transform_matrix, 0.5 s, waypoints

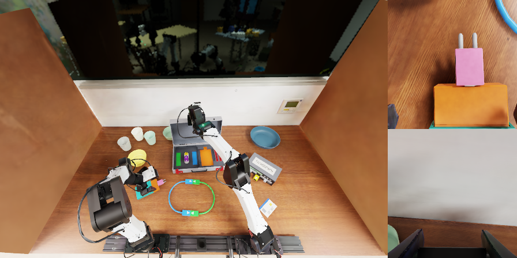R 621 29 249, 90 7 -43, 8 -100 0, 44. L 277 278 52, 25 -48 -84, -92 -40 -4, 92. Camera -75 20 878, 68 2 -74, 1 -100 -2
right matrix: 0.425 0.083 0.901 0.621 0.036 -0.997 0.075 0.029 0.904 0.001 -0.427 0.249; gripper: 0.044
left matrix: 0.315 -0.916 0.249 0.277 -0.781 -0.399 -0.481 0.278 0.540 -0.043 -0.841 0.052; gripper: 0.092

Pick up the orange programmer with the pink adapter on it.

right matrix: 0.417 0.088 0.905 0.621 0.037 -0.996 0.080 0.029 0.908 0.000 -0.418 0.250; gripper: 0.039
left matrix: 0.340 -0.912 0.228 0.270 -0.769 -0.410 -0.490 0.267 0.541 -0.008 -0.841 0.030
